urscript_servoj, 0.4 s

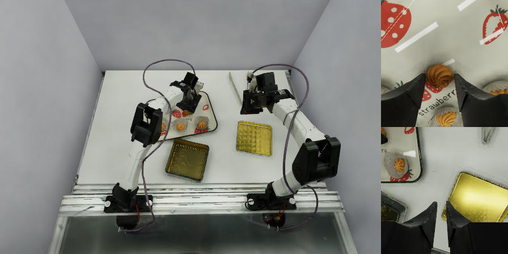R joints 10 89 75 -42 -9 8, 365 -204 167, 51 26 -82, 16 -97 -21, 15. L joints -28 141 120 -46 -1 0, 476 47 21, 35 -19 -92, -47 -88 0, 43. Camera -169 45 952, 50 -1 -86, -1 -100 0
servoj([0.1746, 1.5601, 1.3129, -0.7255, -0.1621, 0.1373]) # right
rq_move(211) # right
servoj([-0.4973, 2.4595, 2.0967, -0.8011, -0.0102, -0.0038]) # left
rq_move(124) # left

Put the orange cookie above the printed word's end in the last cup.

rq_move(210) # right
servoj([-0.4989, 2.4206, 2.1552, -0.8791, -0.0171, -0.0104]) # left
rq_move(170) # left
